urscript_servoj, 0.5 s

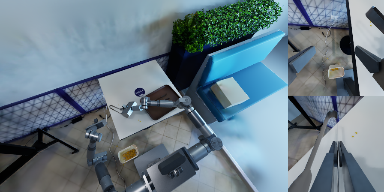R joints 10 97 -5 -54 85 41 35, 648 112 76, 55 58 -61, 60 -78 -20, 2. L joints -147 -78 118 -108 -36 116 -42, 611 335 92, 52 -20 -83, -9 -98 17, 76. Camera 103 145 1203, 44 -23 -87, -47 -88 0
servoj([0.1831, 1.6855, -0.0789, -0.9375, 1.4870, 0.7126, 0.6168]) # right
rq_move(247) # right
servoj([-2.5665, -1.3576, 2.0510, -1.8935, -0.6287, 2.0310, -0.7366]) # left
rq_move(13) # left

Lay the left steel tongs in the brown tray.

servoj([0.1472, 1.2685, 0.0062, -1.2791, 1.7544, 0.7281, 0.1010]) # right
rq_move(255) # right
